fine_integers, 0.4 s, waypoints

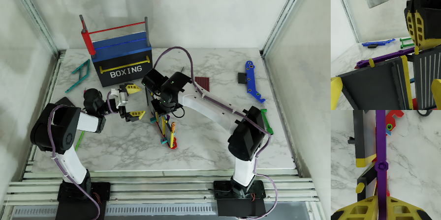R 276 -13 176, 26 9 -96, 41 -91 3, 7. L 319 85 173, 18 -98 1, -96 -18 -21, 92. Camera -170 -5 946, 50 -1 -87, -1 -100 1
27602,-1343,17551,-30130,-6579,-4347,708,31926,8539,17324,12446,-12734,15020,9186

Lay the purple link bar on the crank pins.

27614,-1385,17442,-30130,-6579,-4347,2208,31968,8550,17260,12486,-12729,15023,9278
